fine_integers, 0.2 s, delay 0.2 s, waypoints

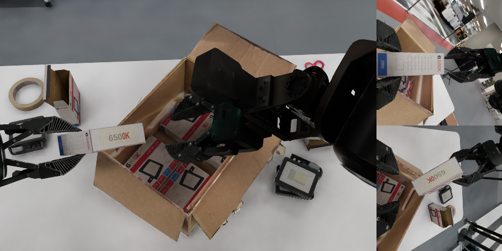R 432 -25 311, 31 65 -69, 94 -31 13, 45. L 450 136 282, 17 -95 -25, -87 -3 -49, 37. Camera 156 -13 838, 48 -7 -88, -14 -99 0
43188,-2506,31137,-20580,-15866,-9898,4487,44994,13605,28179,12342,-17581,15052,3715

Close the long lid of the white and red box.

43828,-8265,30412,-22594,-13436,-10251,3918,46026,7933,28887,11573,-20178,14343,1968
